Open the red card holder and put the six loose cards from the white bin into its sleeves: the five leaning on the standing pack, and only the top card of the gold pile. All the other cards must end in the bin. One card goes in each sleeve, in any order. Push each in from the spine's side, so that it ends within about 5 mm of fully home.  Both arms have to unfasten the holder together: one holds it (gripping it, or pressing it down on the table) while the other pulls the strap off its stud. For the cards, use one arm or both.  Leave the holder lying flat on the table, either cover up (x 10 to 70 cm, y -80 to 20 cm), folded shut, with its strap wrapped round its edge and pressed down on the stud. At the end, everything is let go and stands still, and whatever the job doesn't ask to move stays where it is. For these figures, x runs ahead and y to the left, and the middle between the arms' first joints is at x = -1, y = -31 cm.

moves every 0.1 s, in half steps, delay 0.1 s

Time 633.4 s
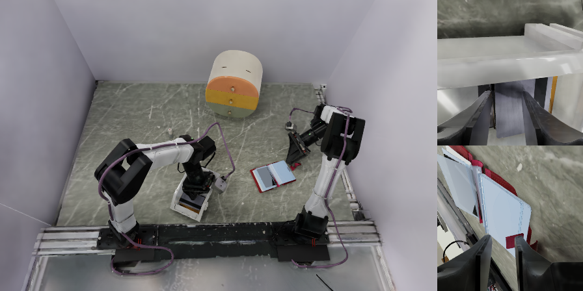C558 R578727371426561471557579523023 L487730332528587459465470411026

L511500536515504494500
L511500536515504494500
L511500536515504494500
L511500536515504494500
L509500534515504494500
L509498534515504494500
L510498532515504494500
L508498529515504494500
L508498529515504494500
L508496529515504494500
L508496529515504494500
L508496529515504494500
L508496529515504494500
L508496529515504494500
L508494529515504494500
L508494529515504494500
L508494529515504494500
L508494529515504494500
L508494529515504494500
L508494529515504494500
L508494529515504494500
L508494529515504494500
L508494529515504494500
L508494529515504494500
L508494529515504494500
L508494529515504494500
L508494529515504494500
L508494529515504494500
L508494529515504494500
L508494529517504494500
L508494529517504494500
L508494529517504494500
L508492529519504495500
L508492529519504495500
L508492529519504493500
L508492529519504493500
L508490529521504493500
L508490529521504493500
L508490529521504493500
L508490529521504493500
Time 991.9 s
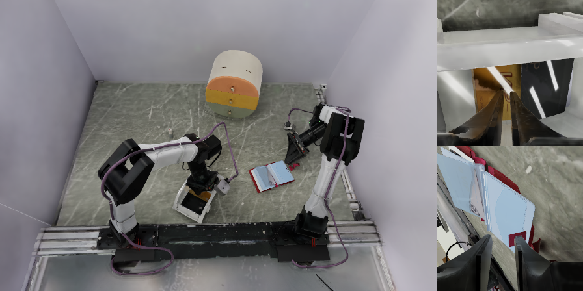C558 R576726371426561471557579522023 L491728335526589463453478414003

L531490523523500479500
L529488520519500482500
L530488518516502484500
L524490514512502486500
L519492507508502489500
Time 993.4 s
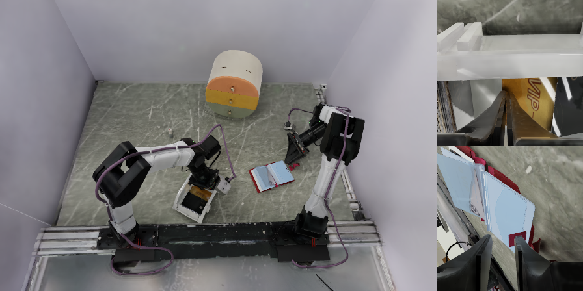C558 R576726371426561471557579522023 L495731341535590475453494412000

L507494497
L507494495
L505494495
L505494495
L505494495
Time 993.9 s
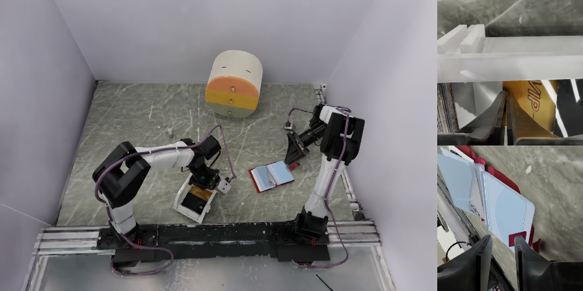C558 R576726371426561471557579522023 L495731341535590476453495412000

L503496496
L503496496
L500496498
hold
hold
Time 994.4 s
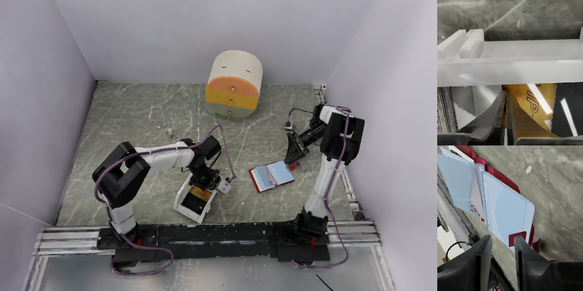C558 R576726371426561471557579522023 L496731340536590475452495412000

hold
hold
hold
L498500500
L498502502
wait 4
L500502502502500502514
L500502500502500502508
L500502502502500500506
hold
hold
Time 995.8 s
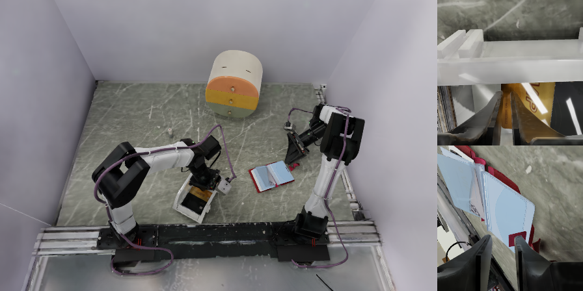C558 R576726371426561471557579522023 L496731340536590475452494412006

hold
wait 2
L500502502502500500505
L500500502502500500505
hold
hold
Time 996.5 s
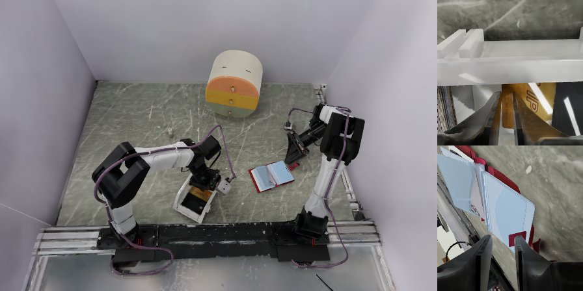C558 R576726371426561471557579522023 L496731340536590475452495412009

hold
hold
L500500500500500500506
L500500500500500500506
hold
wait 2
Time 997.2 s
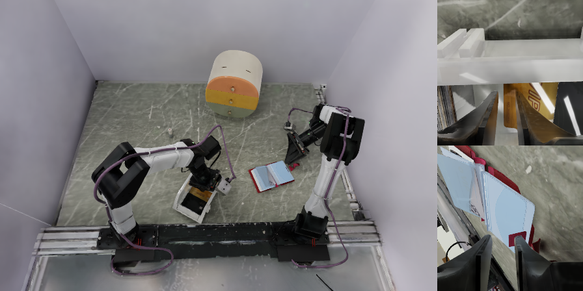C558 R576726371426561471557579522023 L496731340536590476452495412015

hold
L500500500498500500506
L500500498498500500506
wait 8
L502494500
L500486498
L502484500504500499494
L504484503509500495494
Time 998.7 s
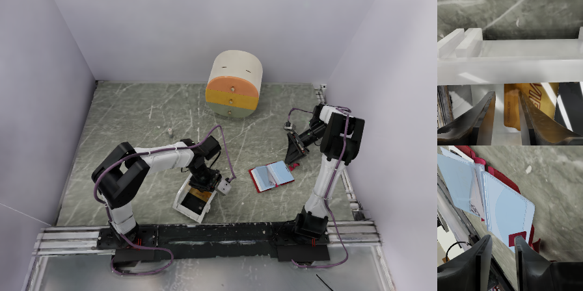C558 R576726371426561471557579522023 L495731340536590475452495412019

L505484507511500494489
L505488507515500492493
L506492511517500492488
L506494513519500493493
L509498520517498494500
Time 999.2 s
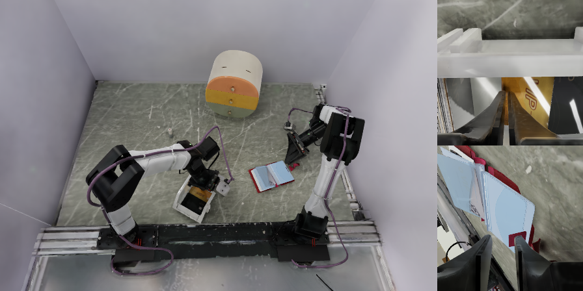C558 R576726371426561471557579522023 L496729339539590478452500413001

L511502524515498494500
L509506522510498497500
L506508517508498499500
L502512512506498501500
L500514512506498501500
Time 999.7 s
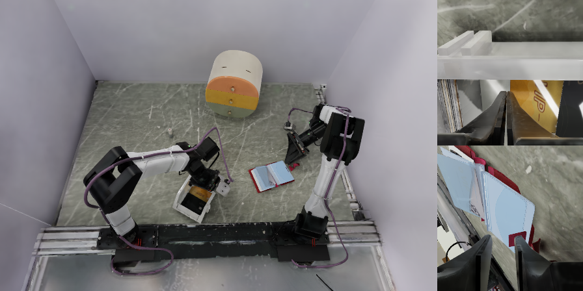C558 R576726371426561471557579522023 L497729341541589482451505413000

L499514510506498501500
L499514510
L499512510
L501510510
L499508510
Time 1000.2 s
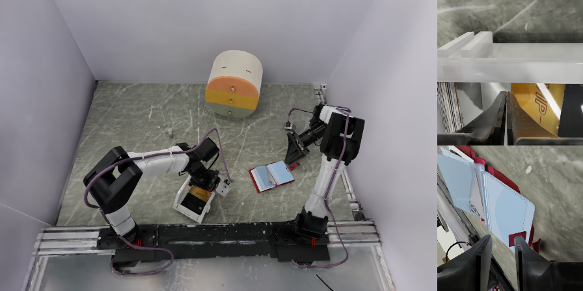C558 R576726371426561471557579522023 L497730341542589483452506413000

L499508508
L497508506
L497506504
L498506500
L498504498
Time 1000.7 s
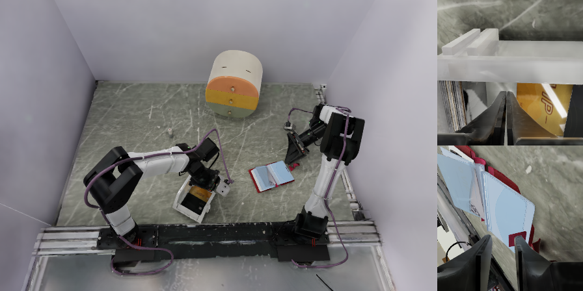C558 R576726371426561471557579522023 L497730343542590485452508413000

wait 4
L500502498
L499502496
L497502493
L497500492498500502500
L499496492
